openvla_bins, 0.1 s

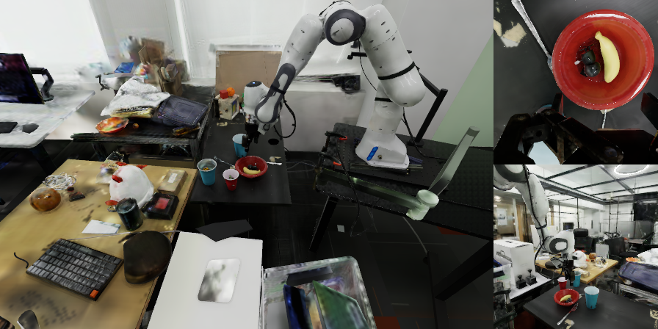R 25 -89 1299, -1 76 65, -53 55 -65, 84. Camera 926, 0 -76 -64

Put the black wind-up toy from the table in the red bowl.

done
